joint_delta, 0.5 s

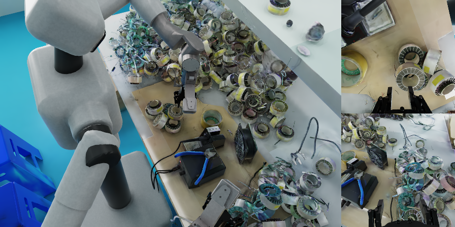R joints -54 31 80 -127 32 42 67, 263 -443 257, 76 30 -58, 37 -93 0, 70. L joints -103 15 114 -93 -35 44 -65, 360 22 111, -9 3 -100, -91 40 10, 30. Camera 18 -611 1018, 25 54 -80, 91 -41 0

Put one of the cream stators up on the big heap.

L513498508504504489511501
